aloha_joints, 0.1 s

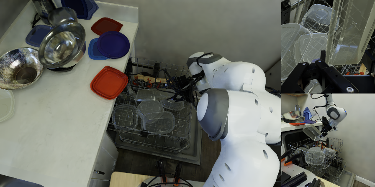R joints -9 37 5 -111 54 123 3, 567 103 -90, -7 72 -69, 76 49 43, 66. Camera 88 197 825, 45 5 -89, 11 -99 0
[-0.159, 0.642, 0.079, -1.938, 0.944, 2.146, 0.054, 0.74]

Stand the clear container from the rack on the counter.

[-0.156, 0.442, 0.046, -2.127, 0.898, 2.060, 0.233, 0.31]
